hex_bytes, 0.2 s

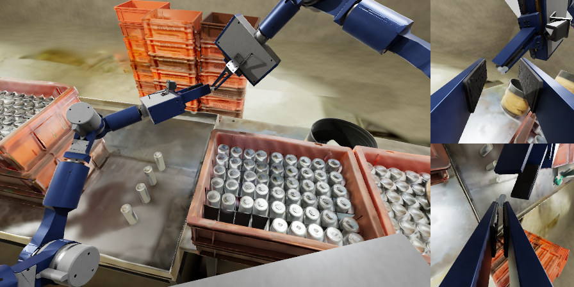R 8 312 558, -58 80 16, -70 -59 40, 5. L -35 316 536, 87 -9 49, 43 -36 -83, 37. Base. Head -12 46. Camera 721, 0 71 70, 100 -1 0

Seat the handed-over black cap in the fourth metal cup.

800800800800800800F7D81C7F781581482A7F19458008007FD800800
